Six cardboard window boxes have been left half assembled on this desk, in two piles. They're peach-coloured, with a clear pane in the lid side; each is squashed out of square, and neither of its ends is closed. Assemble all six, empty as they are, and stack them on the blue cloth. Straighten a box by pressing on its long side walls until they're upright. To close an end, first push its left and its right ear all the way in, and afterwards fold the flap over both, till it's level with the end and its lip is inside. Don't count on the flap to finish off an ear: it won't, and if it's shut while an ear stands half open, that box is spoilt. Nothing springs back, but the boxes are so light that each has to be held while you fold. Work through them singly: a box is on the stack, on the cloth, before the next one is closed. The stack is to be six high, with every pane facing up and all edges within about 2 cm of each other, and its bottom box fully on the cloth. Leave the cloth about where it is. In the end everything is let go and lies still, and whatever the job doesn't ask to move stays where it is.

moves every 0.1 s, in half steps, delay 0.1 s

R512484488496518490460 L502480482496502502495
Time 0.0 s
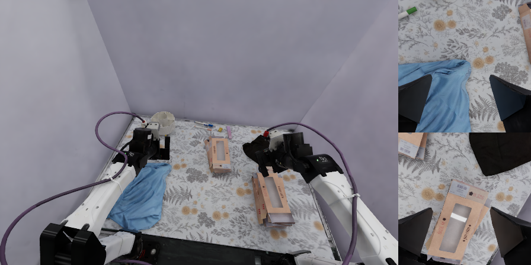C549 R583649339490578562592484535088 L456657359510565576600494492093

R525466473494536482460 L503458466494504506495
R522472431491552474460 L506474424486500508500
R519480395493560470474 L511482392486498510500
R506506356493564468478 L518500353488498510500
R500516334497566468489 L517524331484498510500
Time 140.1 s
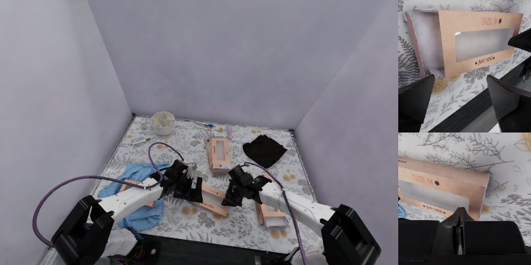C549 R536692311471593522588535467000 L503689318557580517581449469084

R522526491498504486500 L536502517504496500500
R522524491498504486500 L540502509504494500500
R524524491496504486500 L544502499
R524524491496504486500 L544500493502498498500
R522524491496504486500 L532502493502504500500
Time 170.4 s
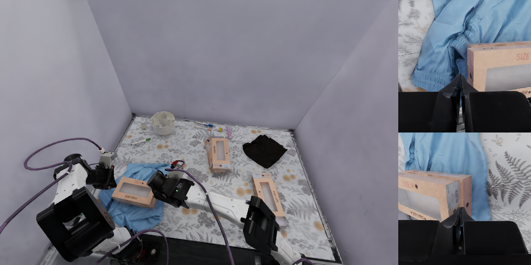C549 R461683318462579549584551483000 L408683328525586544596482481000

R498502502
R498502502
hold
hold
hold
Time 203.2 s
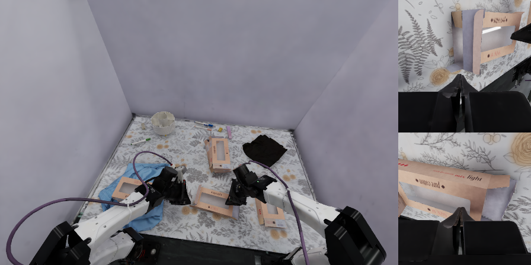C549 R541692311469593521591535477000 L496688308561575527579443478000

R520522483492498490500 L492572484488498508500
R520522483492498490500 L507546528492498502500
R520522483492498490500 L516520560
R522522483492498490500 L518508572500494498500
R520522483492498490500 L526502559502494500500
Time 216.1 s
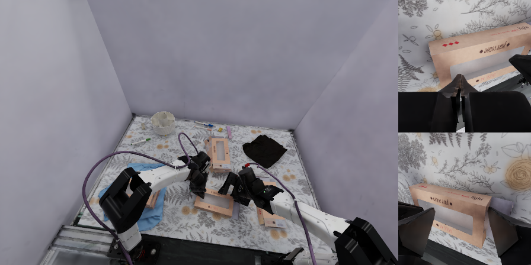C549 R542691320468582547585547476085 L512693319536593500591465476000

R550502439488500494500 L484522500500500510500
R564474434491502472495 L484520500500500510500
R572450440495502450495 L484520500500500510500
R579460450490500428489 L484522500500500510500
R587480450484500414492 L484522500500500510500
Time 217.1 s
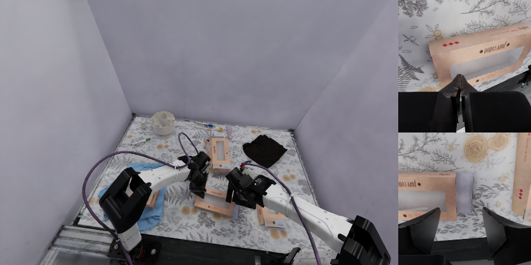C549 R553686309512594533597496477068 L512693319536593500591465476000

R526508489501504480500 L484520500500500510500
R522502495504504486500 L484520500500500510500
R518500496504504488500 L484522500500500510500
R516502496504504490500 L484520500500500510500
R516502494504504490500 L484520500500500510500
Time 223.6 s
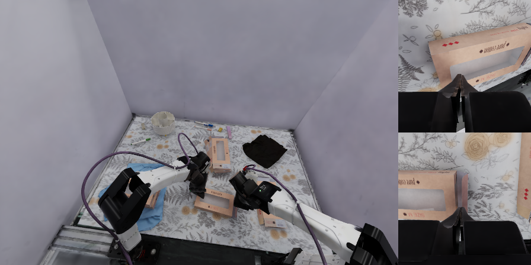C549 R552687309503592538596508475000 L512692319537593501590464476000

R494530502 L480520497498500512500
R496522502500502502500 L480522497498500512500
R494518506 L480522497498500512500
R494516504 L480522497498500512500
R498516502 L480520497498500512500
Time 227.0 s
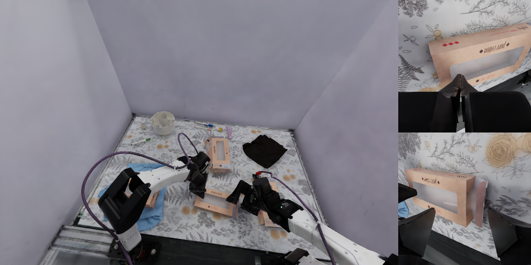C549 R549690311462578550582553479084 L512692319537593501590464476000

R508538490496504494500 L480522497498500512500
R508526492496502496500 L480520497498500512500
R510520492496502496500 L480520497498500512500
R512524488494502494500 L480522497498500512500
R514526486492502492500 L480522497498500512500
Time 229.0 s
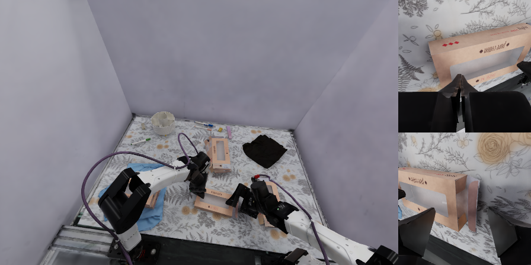C549 R549694309463580548583552477084 L512692319537593501590465476000

R485484526508506498500 L480520497498500512500
R479480529508506500500 L480520497498500512500
R475476529508504500500 L480522497498500512500
R478476519504502502500 L480520497498500512500
R482476510502502500500 L480520497498500512500
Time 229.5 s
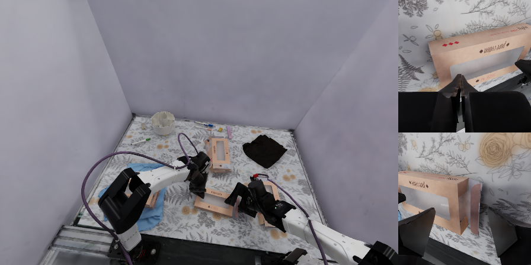C549 R548694311466580549583550476084 L512692319537593501590465476000

R482472508 L480522497498500512500
R480470511 L480520497498500512500
R476468513 L480520497498500512500
R474466517 L480520497498500512500
R470468517 L480520497498500512500
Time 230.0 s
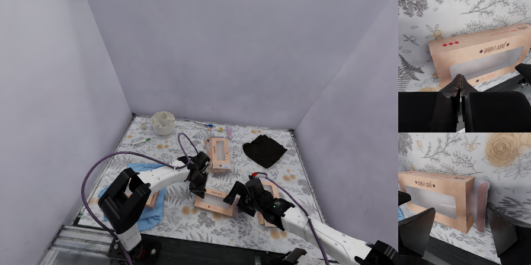C549 R546691311467581549584549476084 L512692319537593501590465476000

R466470517 L480520497498500512500
R460470519506502506500 L480520497498500512500
R455470521506502506500 L480522497498500512500
R451470525508500508500 L480520497498500512500
R447468529510500510500 L480522497498500512500
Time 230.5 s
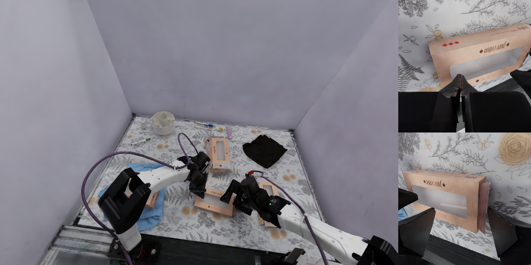C549 R541690312468581548584548476084 L512692319537593501590465476000

R459472521508496510500 L476522493496500512500
R468476515508492510500 L474522491494500514500
R502484494502490510480 L494484514504498508500
R535494471496488508480 L513448540514498502500
R553488469498490510463 L473446549542492509500
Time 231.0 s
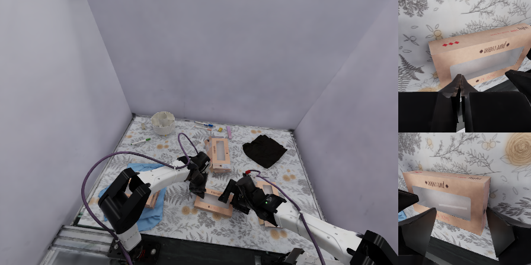C549 R542691311468582547585547475066 L511692320534594503592468477000

R561478470502490508477 L439448552566488510500
R549476479504490504462 L419452528574488506500
R542486481502490500476 L418446516576488500500
R526496485502490502463 L467468523554494493500
R514502492502490506478 L505500526532498491500
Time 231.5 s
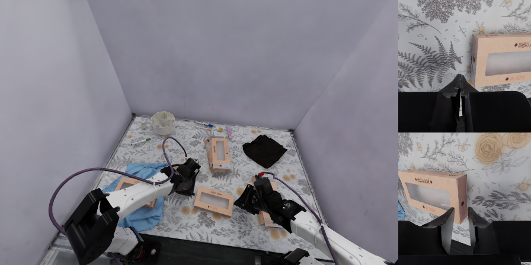C549 R554689309468581549584549475006 L493687322522589540596487476000

R498504500510492516488 L529520527514500492500
R488502510517494526500 L539528519506500490500
R488508512521498527500 L544524511506502488500
R490506518523502529500 L550520507506502486500
R476508517519498522500 L552516503504504486500
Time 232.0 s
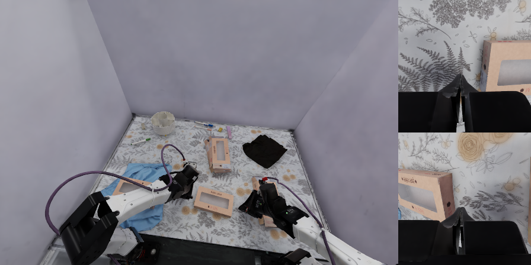C549 R557695307464578551580554474000 L494695323520588543597490477000

R464512513512494516500 L550512503502504488500
R462498515510492512500 L544500505502504488500
R468494513508492510500 L538492507502502486500
R478486511508496510500 L532488507502502486500
R482484508508496508500 L530486507502502488500
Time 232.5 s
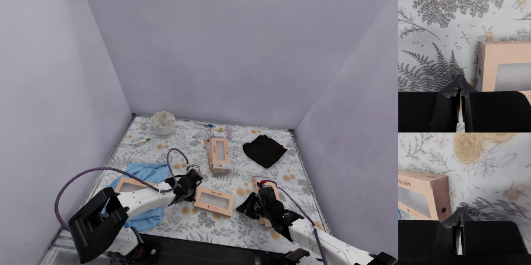C549 R555698308461575553578557476000 L497698322520588543596490476000

R484488504504496508500 L528488505500502488500
R484488502504496506500 L526488505500502488500
R486490502504496506500 L526488505500502488500
R490492500502496504500 L524488503500502490500
R494494500 L520490501498502492500
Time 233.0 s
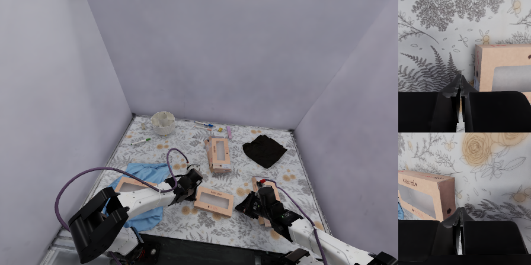C549 R553697309458573554577560479000 L498698323523587544596487476000

L514492502
L512490504
L508490506
L502494504
hold
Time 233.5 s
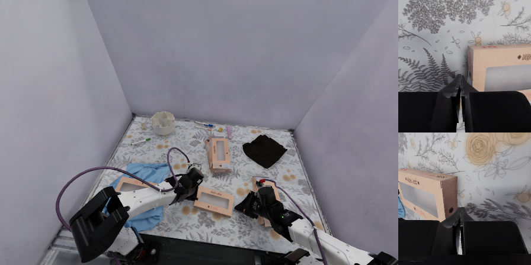C549 R552697309458573553577560479000 L500696323525586543596484475000

L496502500
L496502500
L496502500
L496502498
L496502498
hold
L496502498
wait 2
R484488514504500502500 L518488504502500496500
R469478529508500504500 L538476509504500492500
R461472531508498508500 L548472509504502486500
R459472531510496510500 L552472505502504484500
R467472525510498512500 L546480501500504482500
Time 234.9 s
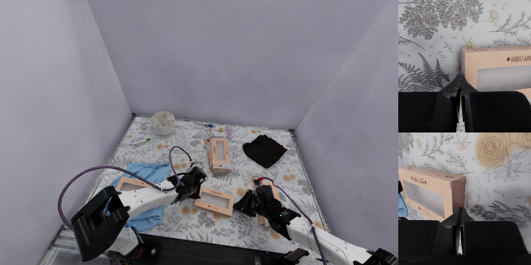C549 R550696310456573553577560480000 L503695324526585545595484475000

R461464523512496516500 L554476499499506476500
R457460521510494518500 L560472498499508474500
R455456521510492518500 L564470496499508472500
R456450519510494518500 L558466492497508474500
R456442517510494518500 L552460487495508476500
R452428517511494520500 L544444489495510476500
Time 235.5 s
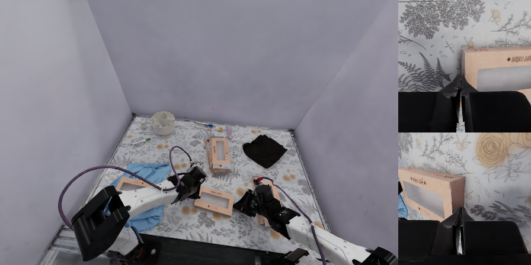C549 R549696309457574552577560480000 L503695324525586544596484475000

R450414519513494520500 L538430491495510474500
R447402521513496520500 L534416489497512472500
R445398519512496518500 L532408487497514470500
R444396517510498518500 L530404485497514472500
R446394515510498518500 L530402483495516474500
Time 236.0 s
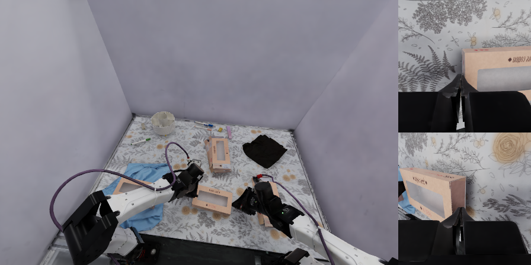C549 R546686310456573552577561481000 L499687323525587543596484476000

R443386520510500518500 L524396481495516474500
R437378522510502518500 L516392482495518474500
R417378524510502518500 L497392480497520474500
R403384527508502518500 L485392478497522474500
R379396527507502520500 L465406477497524474500
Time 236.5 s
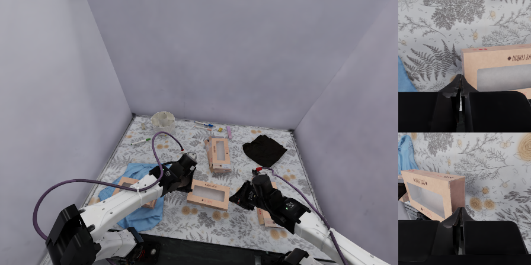C549 R539670311456572554577561481000 L491672324526586543595484475000

R363408528505502520500 L451416477497526476500
R345422526507500522500 L435448472495528476500
R335432524507500522500 L425472466491528478500
R329442525507502522500 L421486466491528478500
R325450525507502522500 L419498464491528478500
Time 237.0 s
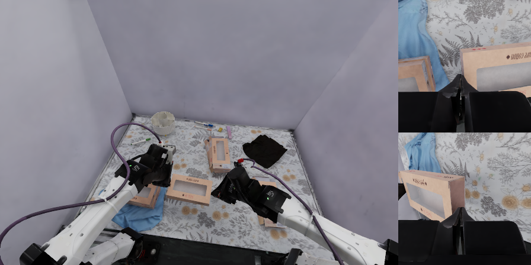C549 R516663313455573552577561482000 L469662324526586544596483476000

R325452525507504522500 L421498472491526476500
R327452525507504524500 L425492480493524474500
R331452523507504524500 L433490482495522474500
R335452522507504524500 L440484486497520472500
R342456518507502522500 L450482485499518472500
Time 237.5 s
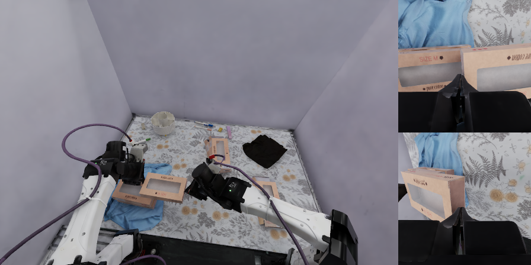C549 R490661315454573550577561483000 L442662325524587544597483481000

R348460516507502522500 L458484483499516470500
R360466512507502520500 L470488483497516468500
R368468510507502520500 L478490483497514466500
R380472507505502520500 L488492484497514466500
R388474507505502520500 L496494484497512468500
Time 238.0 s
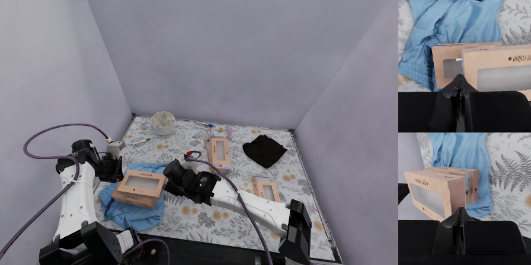C549 R469660317452572551577562484000 L421662327523586545597483482000

R398482507504502518500 L500498488499510470500
R404488505506502518500 L498502492499506472500
R426516502506502514500 L516524492499506474500
R448544499504502510500 L530544491499506474500
R470554499502502506500 L536546491497506480500
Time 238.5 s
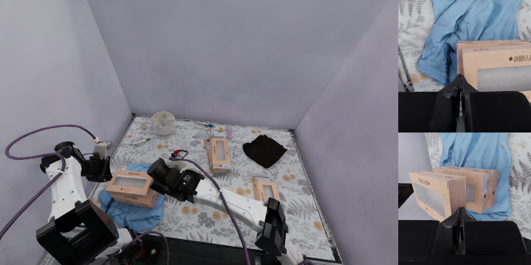C549 R459663318452572550576562484000 L411666328523586545597484482000

R482560500502502504500 L532546487494502484500
R480542503504502506500 L530528489496502484500
R476524503504502508500 L528518491496502486500
R474506505506502510500 L528514491496502486500
R476504503506502508500 L528514491496502484500
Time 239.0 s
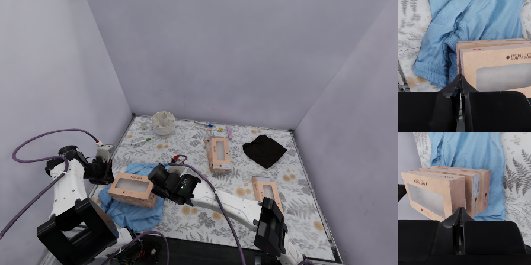C549 R459668317453573550577561483000 L411669327523586544597483482000

R478504503506502508500 L530514489494502484500
R478506503504502508500 L532514487494502484500
R480506503504502506500 L530510489496502484500
R480502503504502506500 L530508489496502486500
R480496503504502508500 L528502489496502486500
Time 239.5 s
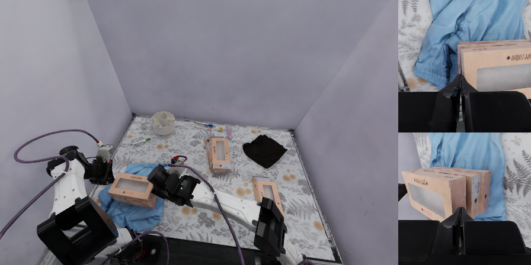C549 R459671318455573551578560483000 L411670327524587544597483482000

R480488501502500510500 L528502489498502486500
R480480501502500512500 L526500491498502488500
R480478503502500512500 L526500491498502488500
R480478503502500512500 L526498491498500488500
R482478502502498512500 L526498491498500488500
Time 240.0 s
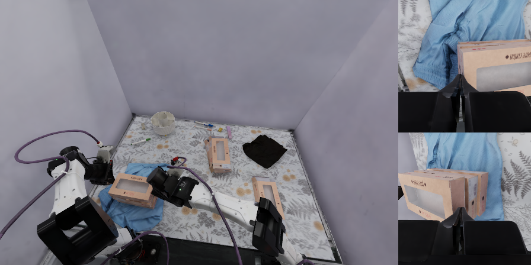C549 R459672318456573552578560483000 L411671328524587544597483481000

R480478503502498512500 L526498491498500488500
R480478501502498512500 L526496491498500488500
R480478501500498512500 L526496491498500488500
R482478500500498512500 L526496491498500488500
R480478501500498512500 L526496491498500488500
R478466499502498514500 L528490499502502484500
R476456497502498518500 L530484507506502482500
R476458497502498518500 L532490505504502482500
R474460497503498520500 L534496501501502480500
R474468497502496518500 L534504497500502482500
R476472497502496518500 L532510495500502484500
R480478497502496514500 L528514495500502486500
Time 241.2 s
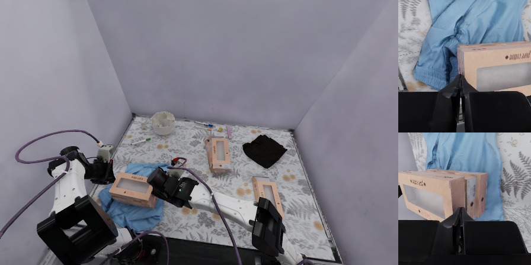C549 R459674318456573552578560483000 L411672329525585546596482480000

R484484496502496512500 L522514495500504490500
R504490496500498506500 L498508498498502498500
R526504493498498498500 L474506501496498504500
R526504491 L478506499
R526502491498498494500 L478502499
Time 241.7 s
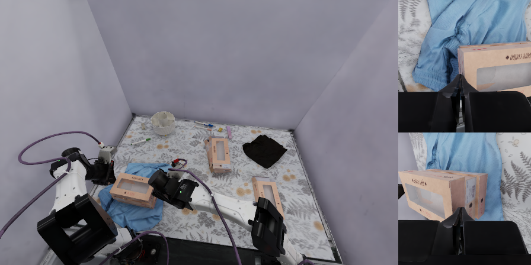C549 R459675318453571553576563483000 L411674329526585545596481480000

R526498491496498492500 L480496501498498506500
R528498491496498492500 L480494501500498506500
R528498491496498492500 L480494501500498506500
R526496491496498492500 L480494501500498506500
R526498491496498490500 L482494500500498506500
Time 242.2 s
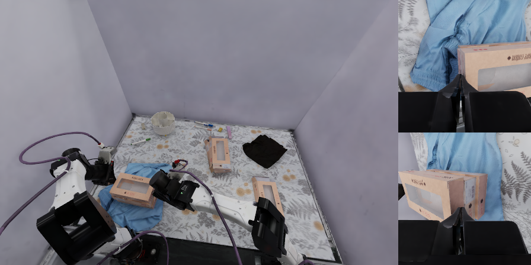C549 R459675318453570553576563483000 L411675329527586544596480480000

R524498493496498490500 L482494502500498508500
R524498493496498490500 L482494504502498508500
R522498495498500492500 L480494507504500510500
R518500500498500492500 L478496511504500512500
R514504504500500494500 L476496513506500512500
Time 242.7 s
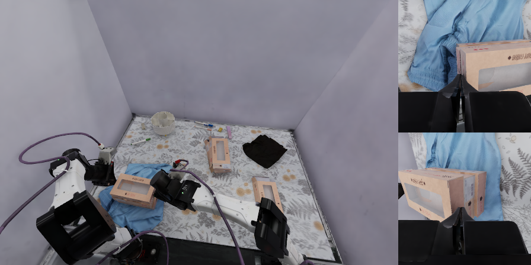C549 R460674316453572551577562483000 L412674327529586542596477481000

R510510504500500494500 L478496511506500512500
R506510502 L480498511504500510500
R502506502 L482498508504500510500
R502506502 L486498506502500508500
R500504502 L490500504
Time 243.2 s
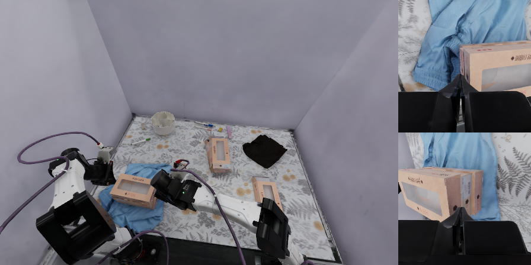C549 R462675316455573551578560483000 L410674329526586544596481480000

R500504504 L494500500
R500504504
R500504504
R500504504
R500504504
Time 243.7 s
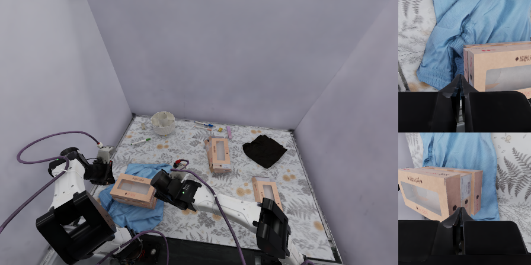C549 R462675316455573551578560483000 L409674329524586544597483480000

R500504502
R500504502
R500502502
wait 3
R518488498498500494500 L502478498500500494500
R540476491494500488500 L500458496498502490500
R538428491496498494500 L492426500500502492500
R530376493498496502500 L492410504502502492500
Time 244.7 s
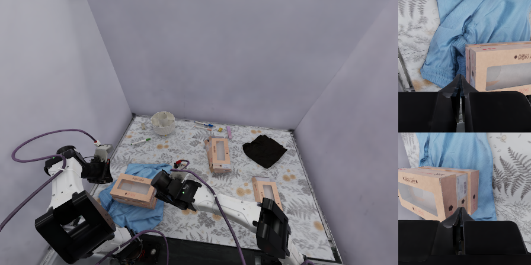C549 R465676315459576549581556482000 L406668330523586545597484481000

R522356495500494508528 L512416500504500492540
R520360493500490512528 L532430493504500492540
R550418489496490504524 L562470484502498490540
R576474486492490494500 L577492480502498490540
R602500483492488490500 L591498476504496494540
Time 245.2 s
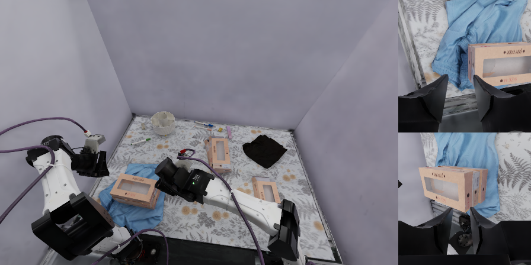C549 R473657317455574550579559484028 L408656329521585548597486481067

R614506483490486488500 L593506469504494496532
R626494483492484492500 L595510469504488500511
R630480485494482496500 L593514469504484502505
R655490476490480492500 L601518467506480504500
R671500471488478488500 L603522469508474504500
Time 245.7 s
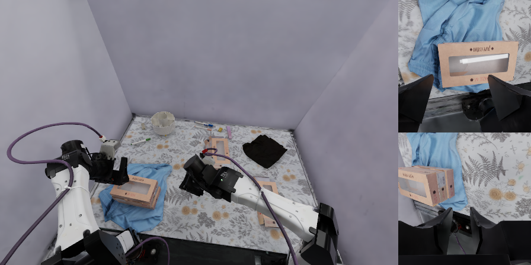C549 R498659316459580545584552484028 L426656323519584551598489481088

R685512469486476486500 L607526471512470504500
R693520465486474486500 L609526475514466504500
R695524465486474488500 L618526481520468501500
R695524465486472488500 L626524487524470497500
R691522469488472490500 L634528486522474495500
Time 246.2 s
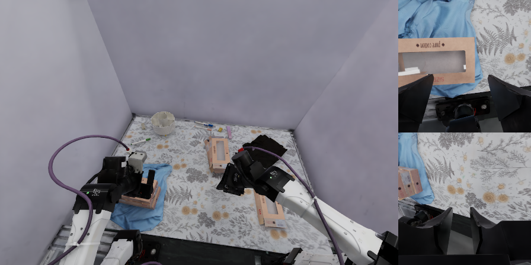C549 R543661316465585540589544485028 L457659313519578560597495476088

R685524471488472492500 L638528490520476493500
R675534471486474492500 L632534490520476493500
R663540474484474494500 L626536491520476495500
R643540476484476498500 L618526493522476491500
R630536481486478500500 L616510497522478487500
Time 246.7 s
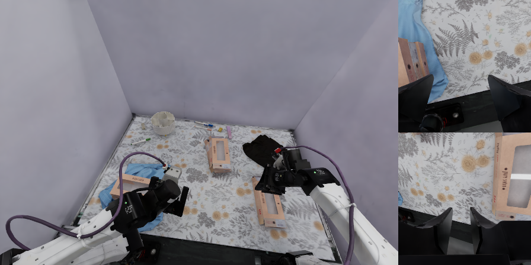C549 R578665318472588538592537484028 L483665305521576562595498469088

R612532487490480502500 L604508499522480485500
R600522495494480502500 L598504499522482483500
R584516502498484504500 L586504500520486481500
R574514510500486506500 L580508498518490486500
R552532503498490506500 L546522503514492494500
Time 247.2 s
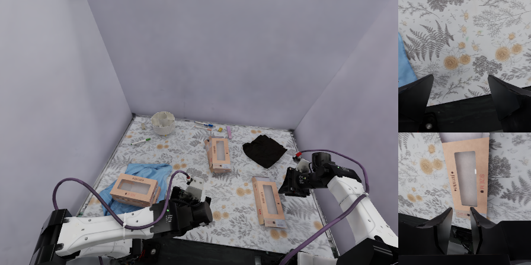C549 R604672317475591533594531484028 L501672301519573566596501471088

R534548495496494504500 L520534503510494502500
R508538496498494506500 L502524508508492502500
R496526496498494506500 L496518508508494502500
R492512500498496508500 L492516508508494502500
R492506502498496508500 L492512508508494502500
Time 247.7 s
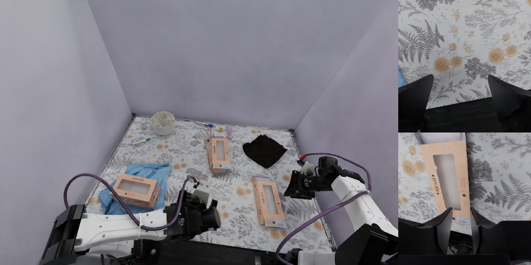C549 R608676317476591533594530486028 L504674301519573566596501472088

R490506498496498508500 L490512506508494502500
R488506498494498510500 L490512506508494502500
R488506498494498510500 L490512506508496502500
R490502498496498508500 L494506504506498500500
R490496498498500506500
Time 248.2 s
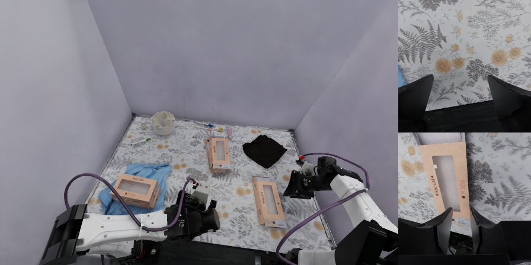C549 R608678317474592531594532486028 L502676302516571568596503474088

R494492498
R496492498
R498494500
R500494502
R502494504
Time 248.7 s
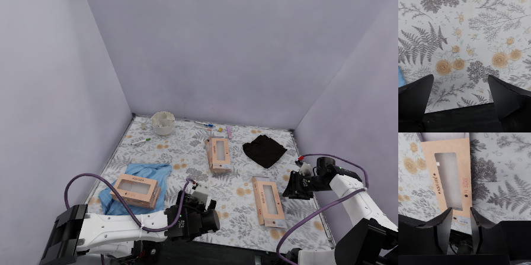C549 R607678316472591530593534486028 L503675302517570569597503474088

R502494504
R502494504
R502496502
hold
hold
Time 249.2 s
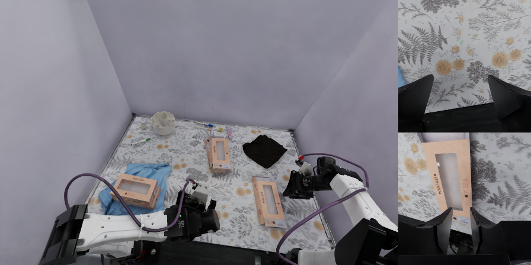C549 R607678317472591530593533486028 L503675302517570569597502474088

hold
hold
hold
hold
hold
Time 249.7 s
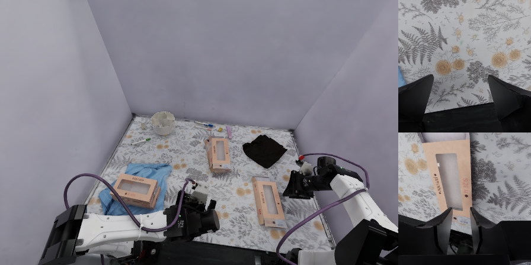C549 R607677317472591531593533486028 L503675302517570570597502474088

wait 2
R503500540506500506500
R506500582512500514500
R507512606511500520500
R507534610507500524500
R503548596503498524500
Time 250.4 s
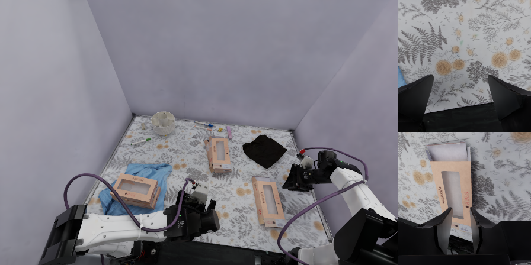C549 R609677329468588535591539487028 L503675302517570569597502474088

R498546592503498522500
R503544596504498518500
R507544600504498516500
R492554562500498514500
R473564523494496512500
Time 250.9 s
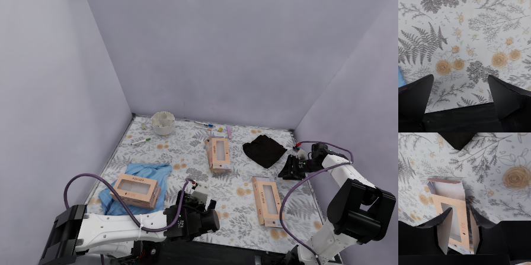C549 R613685345460584536587547486028 L503675302517570569597502474088

R458562495492496508500
R456560489492494506500
R462558491492496506500
R470554495494496504500
R480552493494498502500
